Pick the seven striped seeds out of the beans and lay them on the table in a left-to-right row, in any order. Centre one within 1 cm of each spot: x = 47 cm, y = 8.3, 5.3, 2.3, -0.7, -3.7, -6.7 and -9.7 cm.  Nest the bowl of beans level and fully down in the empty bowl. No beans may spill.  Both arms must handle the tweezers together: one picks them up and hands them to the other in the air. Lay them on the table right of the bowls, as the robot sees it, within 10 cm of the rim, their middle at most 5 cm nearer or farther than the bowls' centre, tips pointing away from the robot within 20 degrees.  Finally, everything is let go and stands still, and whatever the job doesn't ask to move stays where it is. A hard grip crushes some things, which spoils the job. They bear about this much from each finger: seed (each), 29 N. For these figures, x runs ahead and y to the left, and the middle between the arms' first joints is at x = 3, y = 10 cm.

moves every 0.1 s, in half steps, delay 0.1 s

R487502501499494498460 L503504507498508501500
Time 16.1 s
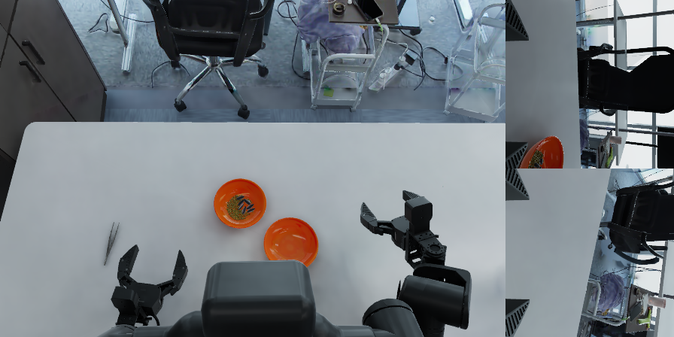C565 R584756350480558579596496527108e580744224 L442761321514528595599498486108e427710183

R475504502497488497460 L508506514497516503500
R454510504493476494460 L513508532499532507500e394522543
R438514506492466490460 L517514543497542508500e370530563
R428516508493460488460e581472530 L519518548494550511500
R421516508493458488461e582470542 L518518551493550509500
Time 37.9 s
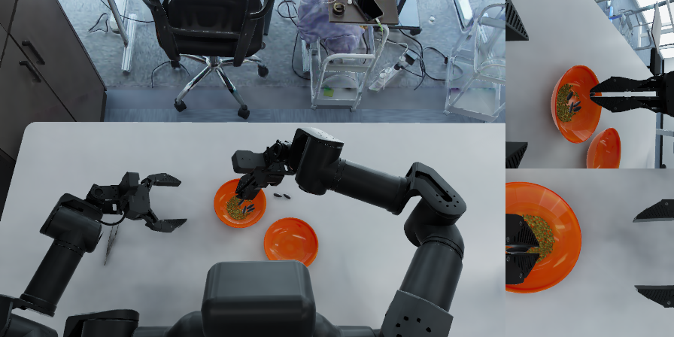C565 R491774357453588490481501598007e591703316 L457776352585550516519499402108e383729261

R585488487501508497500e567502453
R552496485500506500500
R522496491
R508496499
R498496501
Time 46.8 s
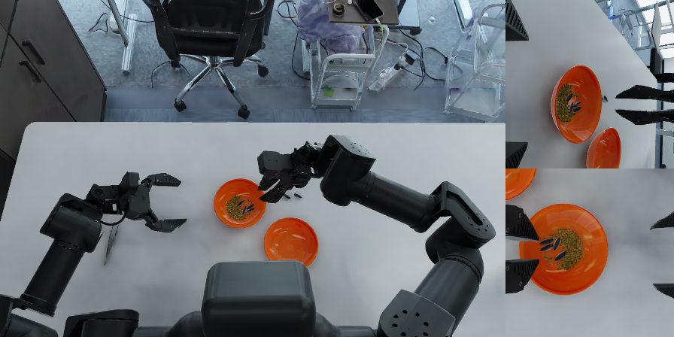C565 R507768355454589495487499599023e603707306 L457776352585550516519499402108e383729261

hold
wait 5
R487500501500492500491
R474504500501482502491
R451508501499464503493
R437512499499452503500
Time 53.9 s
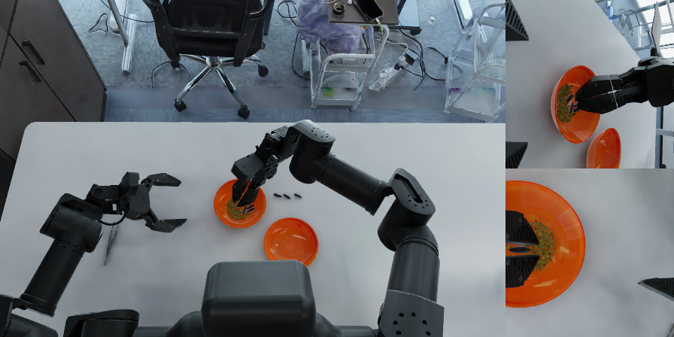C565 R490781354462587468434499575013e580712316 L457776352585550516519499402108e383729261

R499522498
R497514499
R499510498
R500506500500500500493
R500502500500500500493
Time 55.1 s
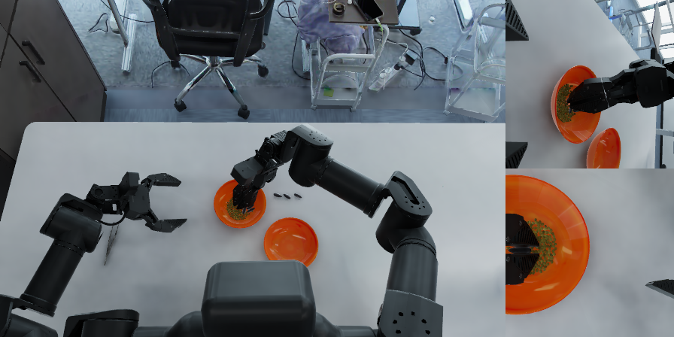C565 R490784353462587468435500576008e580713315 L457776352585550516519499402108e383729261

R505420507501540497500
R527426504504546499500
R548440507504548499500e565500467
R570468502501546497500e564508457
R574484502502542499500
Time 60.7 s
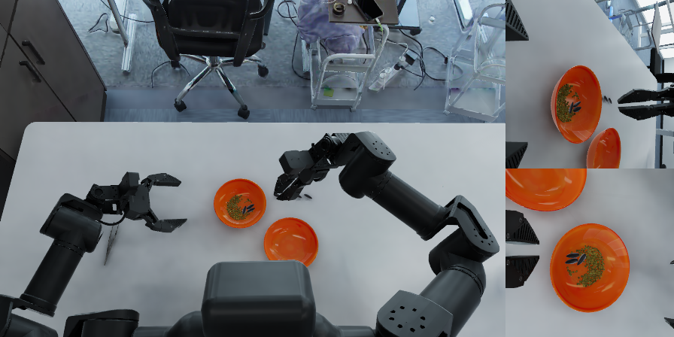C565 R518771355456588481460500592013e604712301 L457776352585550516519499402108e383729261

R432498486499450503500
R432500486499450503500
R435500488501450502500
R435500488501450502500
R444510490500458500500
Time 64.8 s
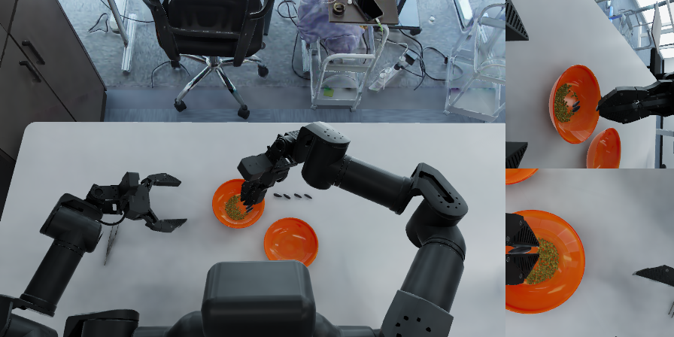C565 R497770352458588477452500588008e593704314 L457776352585550516519499402108e383729261

R548490511502544499500
R543490511500540500500
R531494507500528500500
R519496503500518500500
R508498499500508500500
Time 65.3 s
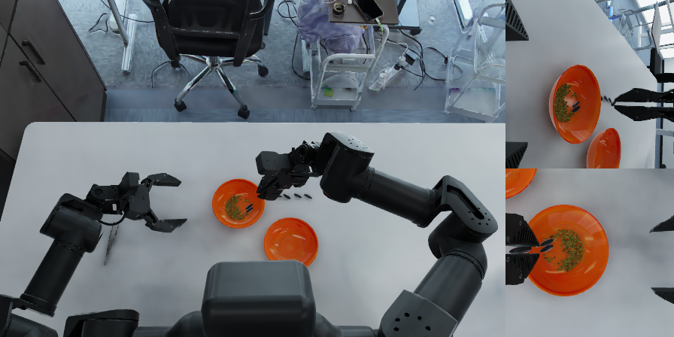C565 R507768355454589494485499599008e603704308 L457776352585550516519499402108e383729261

hold
hold
hold
R516502502500506500500 L504496505493498505460
R530504505500514500500 L509494511487496510460
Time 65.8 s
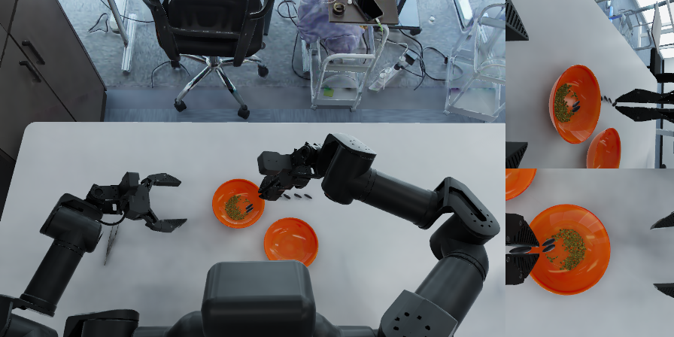C565 R508768355454589495488499599008e605704306 L457776352585551516520498402106e384729263

R560510510498528501500 L520484522475492519460
R578514512498538501500 L525480531464488523460
R598518514500546500500 L532470537461488527460
R602518513500546500500 L535470538457488528469
R611522513498548501500 L535468540459490527482
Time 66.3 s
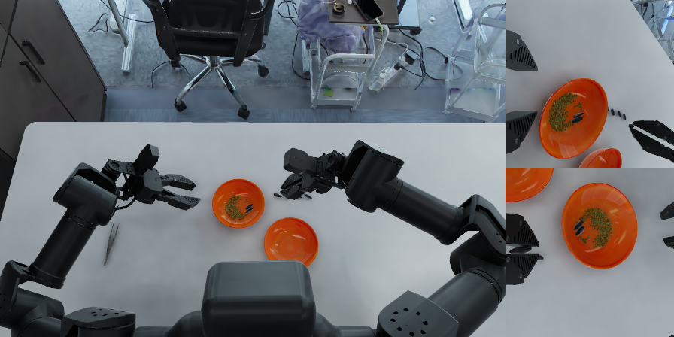C565 R526771359454588510519499598008e614705296 L462774358572570505533473410043e387726278

R612524515498548501500e538508433 L532470541460488529493
R589542512497538499500e521518446 L529474540458486530500
R557558503498528501500 L529476540456486529500
R526558496498514501500 L524488533459486527500
R511552496 L521500526466488527500
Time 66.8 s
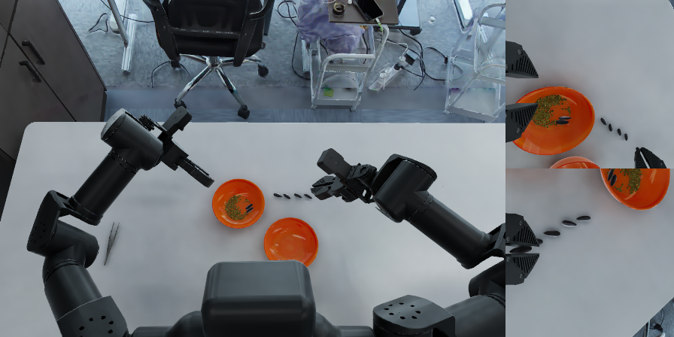C565 R547780363460588524550499587008e621707283 L470768366553582481552450431031e404714309

R499534498 L517520510481494516500
R497524497 L508530503497496510500
R497510499500500500510 L504524494
R497504499498500501510 L501508497
R496500500498500501508
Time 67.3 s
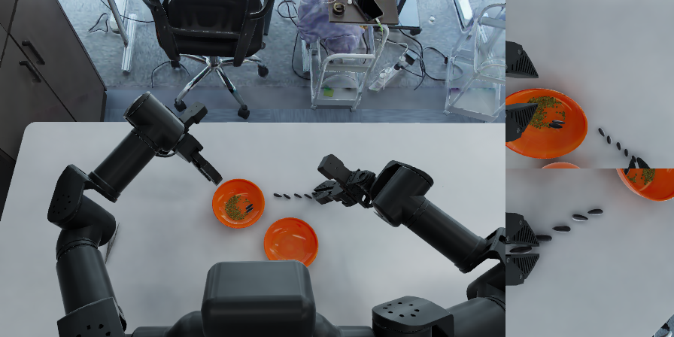C565 R548786362461589524551499586012e620709282 L474772368546585473560448439031e415706318

hold
hold
hold
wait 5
R500484500 L507512497
R500466500501498502500 L513526495
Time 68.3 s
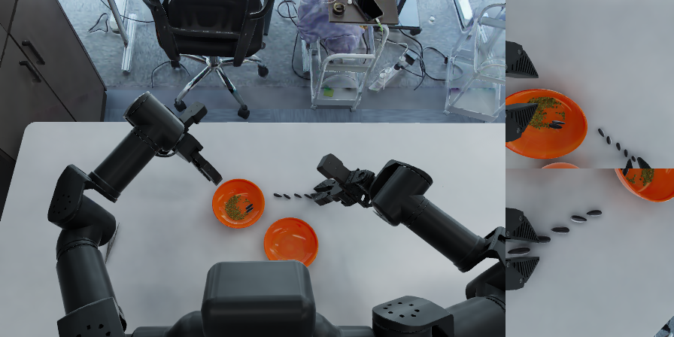C565 R547786362460589523551500586017e620708282 L474772368546585473560448439031e415706318

R501448502506482509517 L515530490
R503444501506468515517 L513526490
R511442500507462517513 L511522491
R514440498507458519505 L509518490
R519442499507462517500 L504510494499500498470e496494501
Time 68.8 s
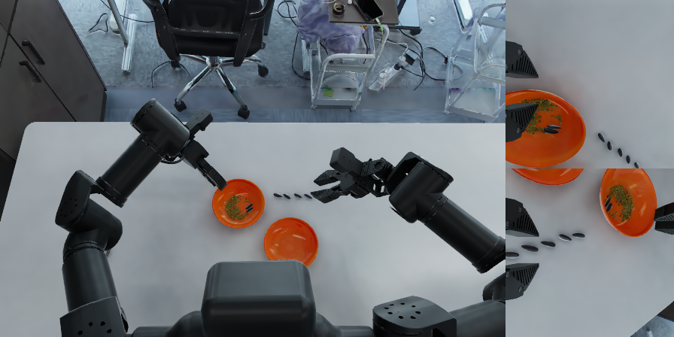C565 R545772361444582515528502596033e624701279 L477779366546585473560448439031e417710317

R519446499507468517500 L504502499499500498470e495486504
R515462500504478511500 L491488506501500502480
R514478503502486506500 L496474501
R505488502501494504500 L502450499
R501494504 L504434500
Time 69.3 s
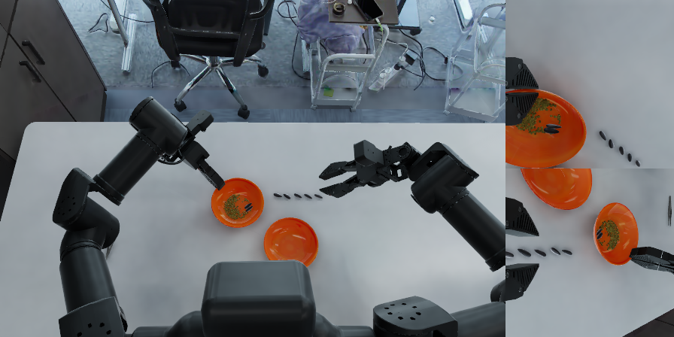C565 R548762360433575503505500600034e626698278 L478777365546584472560448439004e416707318

L523432487
L539436469
L558462451
L571482441e500498500
L578498432
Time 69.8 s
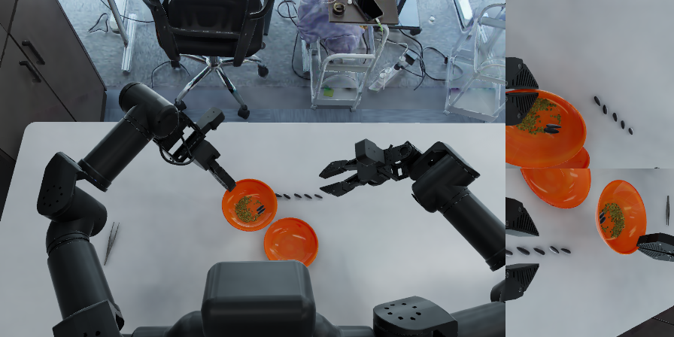C565 R549762361433574504505500600034e626698278 L488765357546585473560448439004e413697320

L582504430
L578504432
L571506435e498490501
L557506444e500484504
L540504456
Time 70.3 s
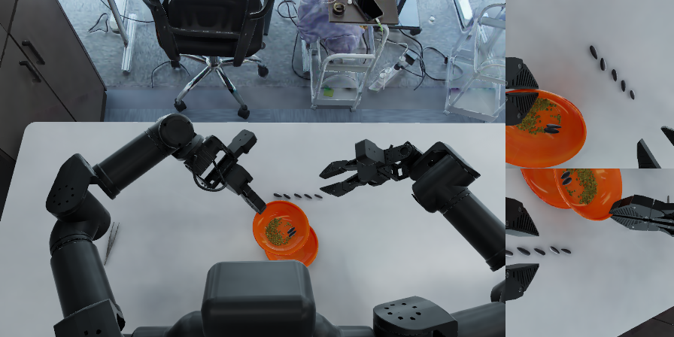C565 R549762361433574504505500600034e626698278 L508765341547584473560447439004e414700320

L529500471
L523498478
L511498489
L506498493
L503498497
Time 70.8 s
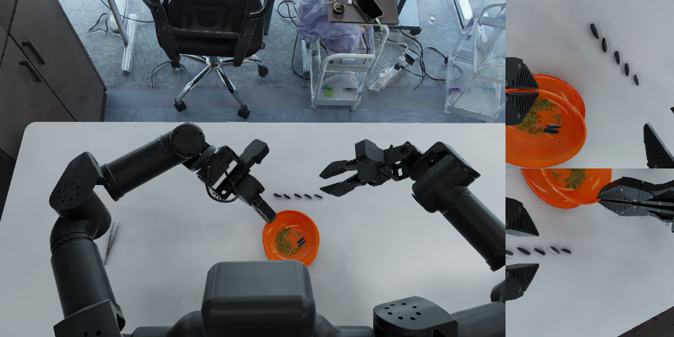C565 R549762361433574504505500600034e626698278 L513766336546585473560448439004e415700320

L503496497
L501496497
L501496497
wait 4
L504508499
L506520498
L505536496
L503544497
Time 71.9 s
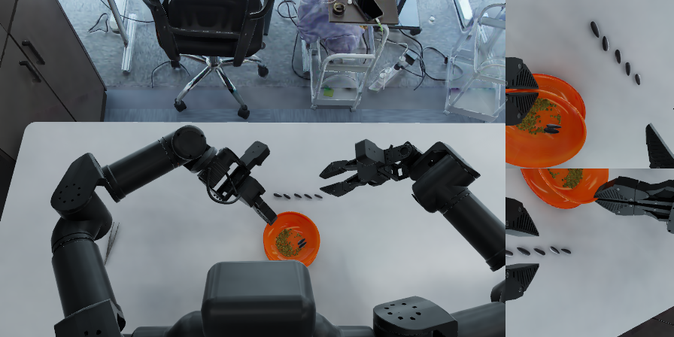C565 R549762361433574504505500600034e626698278 L514768335546585473559448439004e416701320

L501538497
L502528499
L503518501
L503516501
L503508501500498500514
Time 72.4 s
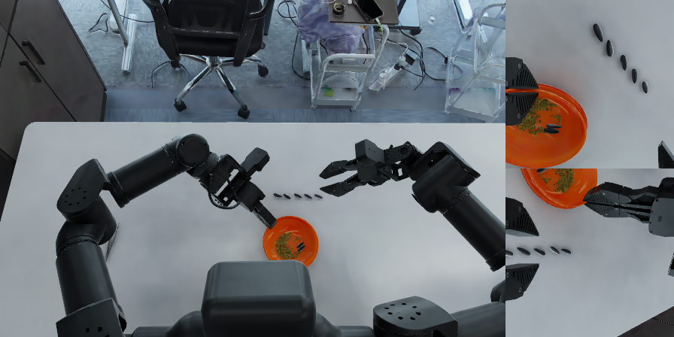C565 R549762361433574504505500600034e626698278 L514776335546584473559448439004e417705319

L502504499500498500508e499494503
hold
L496504500
L496502501
L496502501
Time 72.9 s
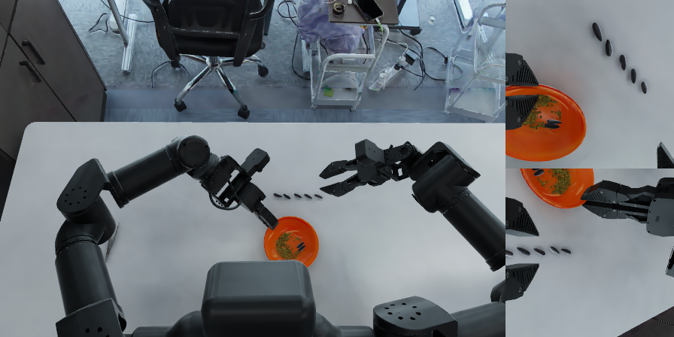C565 R549762361433574504505500600034e626698278 L515776335547584473560447439011e416705319

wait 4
R498504484500498496489 L494488507
R495506467501494493489 L488474513
R490510437499490487492 L483464516509502494500
R487514415500488483500 L482462514517506489500
R484514401501486480500 L480458504529510482540
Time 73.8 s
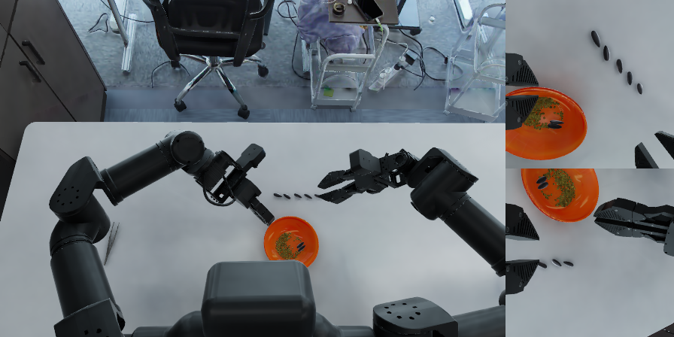C565 R547763352438578501501499600024e628694275 L511772337548584476558449436011e412703318

R484516396501486480500 L479458496538512476540
R483514399500486483500 L472468479538514472540
R485514405500486483500 L469480467540516471540
R490510433499490487500 L465496451541516473540
R493506455499494492500 L465506441539516473540
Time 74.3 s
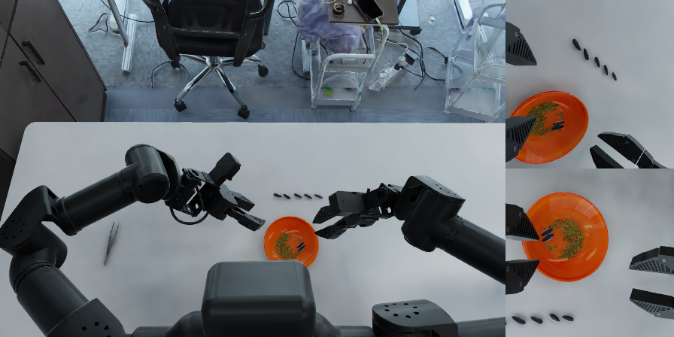C565 R543766329451587496489499599024e631686269 L503765337564577500540466415068e390705302

R499504481 L465514434536516472532
R499502492 L464516433536516472520
L467520435533514476509
L470520443528512478500
L478516457517508484500
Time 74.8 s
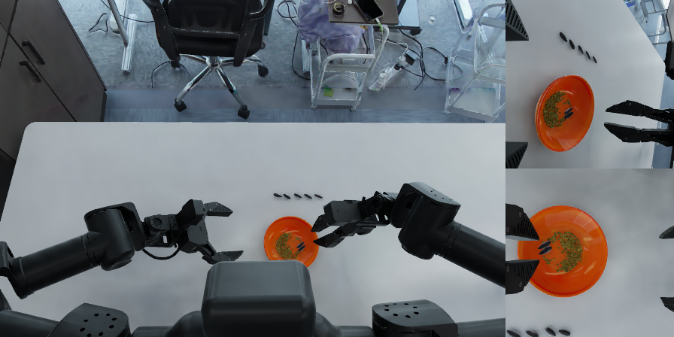C565 R542766325453588495487499599024e631685268 L494766327580558515524492403108e373703276

L482516473510504492500
L493506488505502496500
L496504495
hold
hold
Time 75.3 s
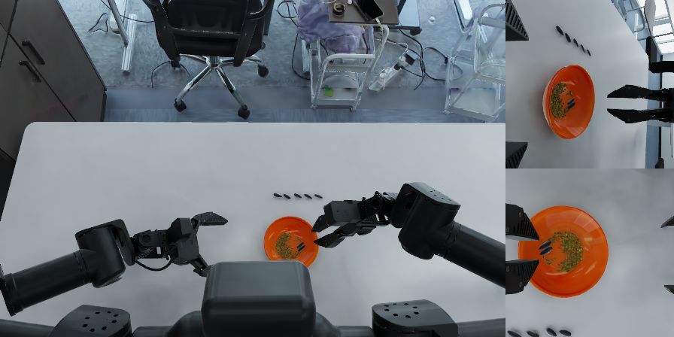C565 R542766325454588495487499599024e631685268 L491768321585550517519500402108e370702269

R497500499500492500489
R494502496500484500489
R484502493499472503492
R479504491499462503500
R475504493499456503500
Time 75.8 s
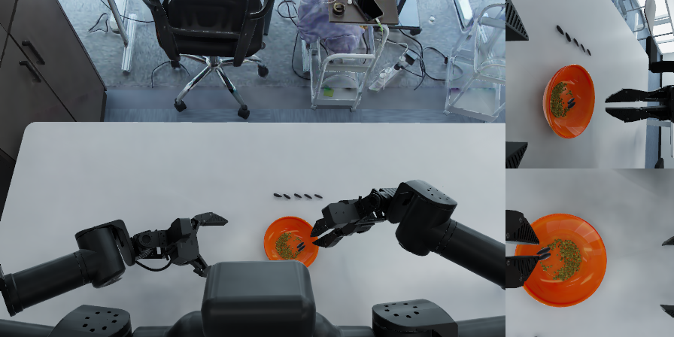C565 R541767323456589487471500596014e630689271 L491768321585550517519500402108e370702269

R473504492500452504500
R474504493500452504500
R475504493499452503500
R474506495499450503500
R477508496500450504500
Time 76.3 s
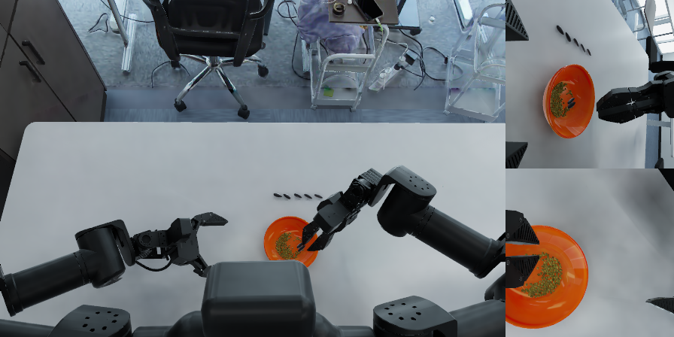C565 R536769319465588467433501574014e624702280 L491768321585550517519500402108e370702269

R478514498500460504500
R480520497501468502500
R486526497501482502500
R491530499
R496520501e497496508
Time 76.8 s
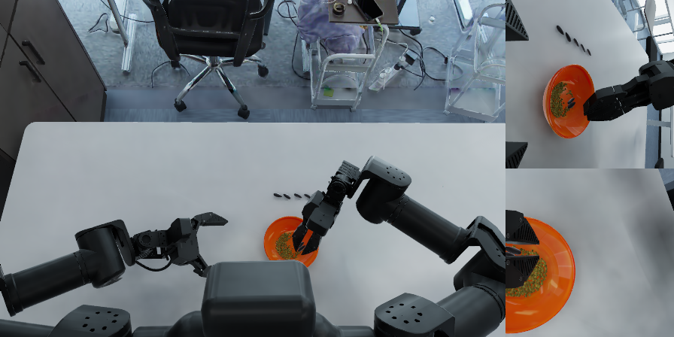C565 R532774318474587458415499552014e616711288 L491768321585550517519500402108e370702269

R497506499e499492509
R501498504
R501498504
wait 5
R499512503
R499524503
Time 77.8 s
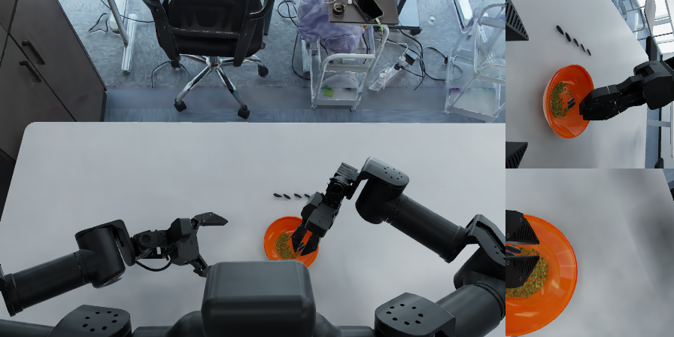C565 R532776318473587458415499552014e615710289 L491768321585550517519500402108e370702269

R497530499
R499532496
R499528496e495498509
R498522494e497492510
R502512499
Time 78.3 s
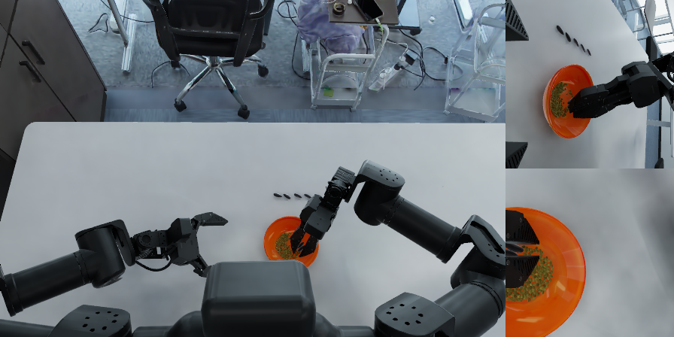C565 R532782318473587458415499552014e614712290 L491768321585550517519500402108e370702269

R503508501
R500506500499500498493
R499502498499500498493
hold
hold
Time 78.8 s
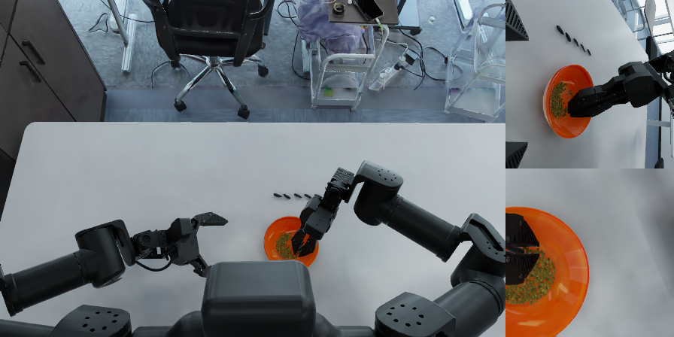C565 R532784318474587458415500553008e614711291 L491768321585550517519500402108e370702269

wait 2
R497486499
R498472501500504500500
R499462503503520501500
R501458504502536499500
R504456500501544497500
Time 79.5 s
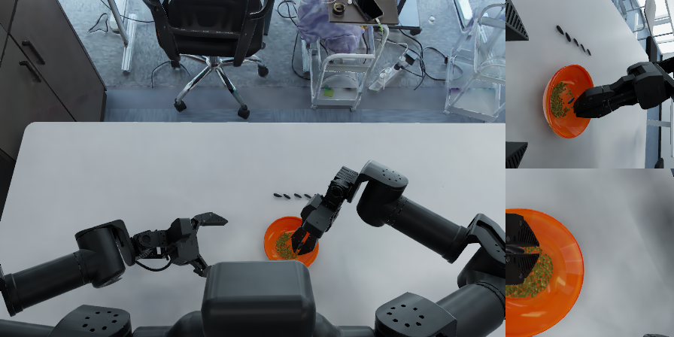C565 R532779318470587461421500561008e617708288 L491768321585550517519500402108e370702269

R506458500501546497500
R513462501502546499500
R519468505502546499500
R531476513501548497500
R537482517501548497500
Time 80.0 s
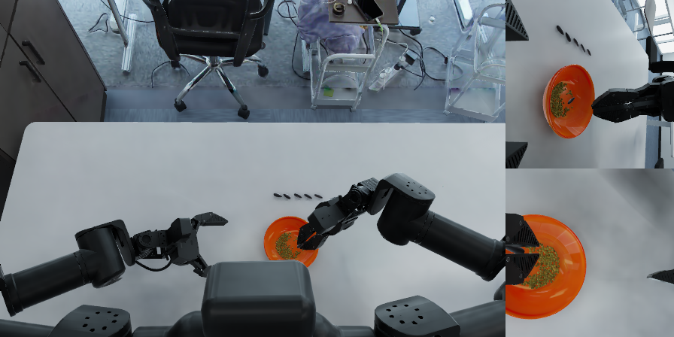C565 R534769320457588478454499589008e627696278 L491768321585550517519500402108e370702269

R540490518500542496500
R537494517499538496500
R527496513499526498500
R520498507502516499500
R508500503500508500500
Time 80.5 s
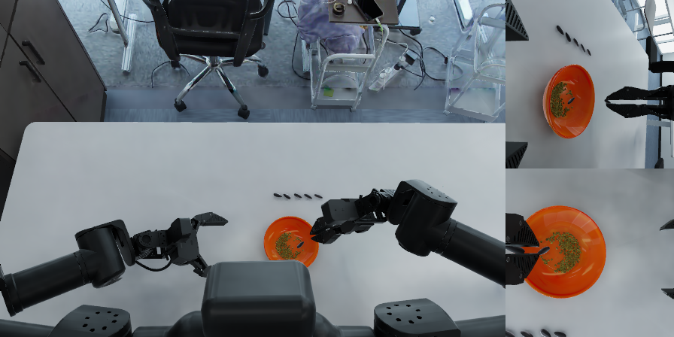C565 R541766325454588494485499599008e631686270 L491768321585550517519500402108e370702269

R504502499
hold
hold
hold
R484502515500508500500
R468506528500514500500
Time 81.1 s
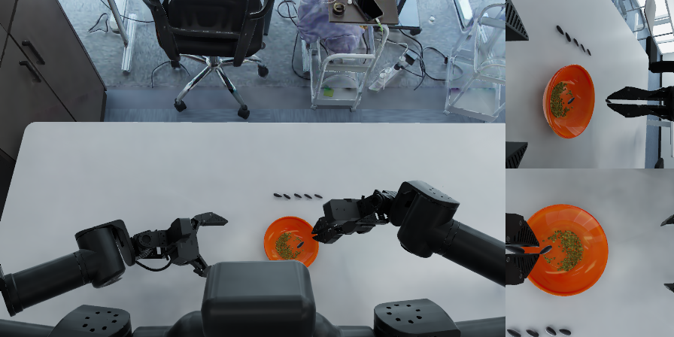C565 R542767326454589495488500599008e630687271 L491768321585550517519500402108e370702269

R436508554501524502500
R416510575503534501500
R399510586503538501500
R394510590501540502500
R390508592501542504500
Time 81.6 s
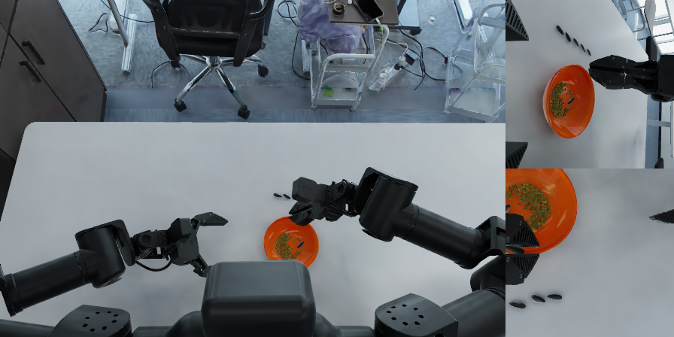C565 R525771342456589509518499598008e617706288 L491768321585550517519500402108e370702269

R390510590501542504500
R398528578500538504500
R405544569498534505500
R447558534495520504500
R481562506496506501500
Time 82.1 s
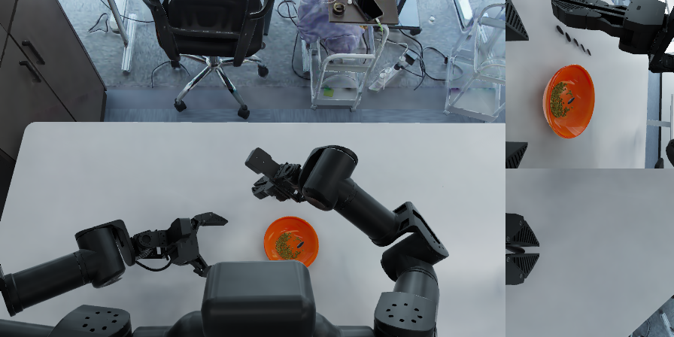C565 R502778364460588525550498587008e586728302 L491768321585550517519500402108e370702269

R504550499e519490499
R504532494e522482506
R509512505501500497506
R504504505500500500506
R503500503500500500505
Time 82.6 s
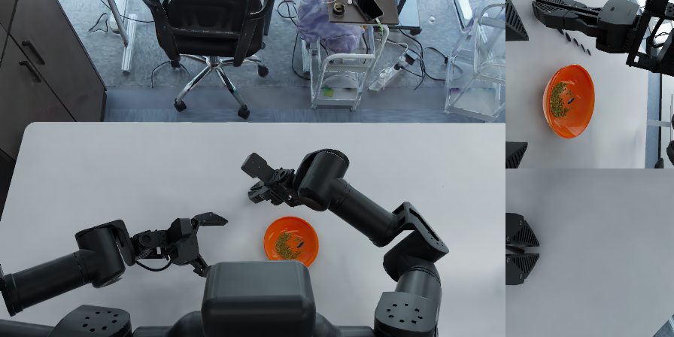C565 R500786364460588524551500586010e587727302 L491768321585550517519500402108e370702269

R505500502
hold
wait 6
R500482500
R500464500500496500500
R496434501501478502500
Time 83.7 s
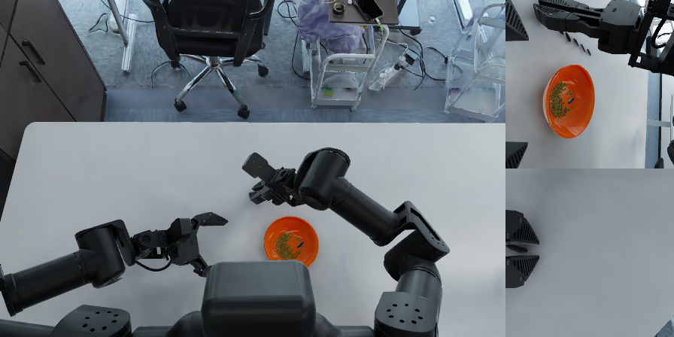C565 R501785363461589523550500586014e588725303 L491768321585550517519500402108e370702269

R499420498501462502500
R526432485504454500500e580388526
R544452459504450500500e592398497
R568480434504450499500
R570496418504450499500
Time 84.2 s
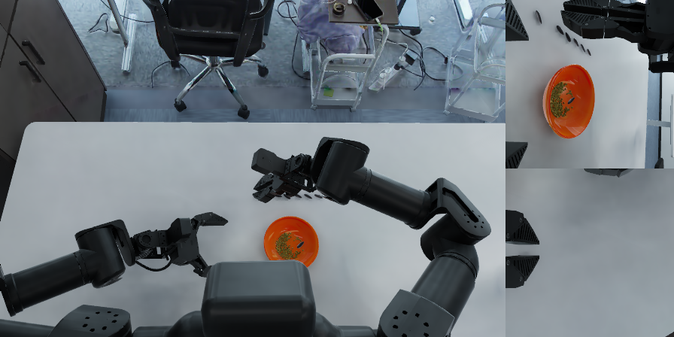C565 R505770356452587506515501599014e603706306 L491768321585550517519500402108e370702269

R573506408502450499500
R570504407500450500500
R571504409498450501500
R570502411498450501500
R561514426500458500500
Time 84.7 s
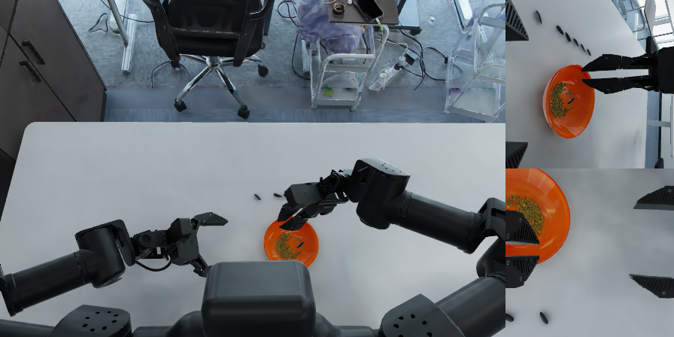C565 R522769332453587484467499595014e620695292 L491768321585550517519500402108e370702269

R548524437500464500500
R527534461497480499500
R514538486e500520489
R502524495e500518494
R497510493
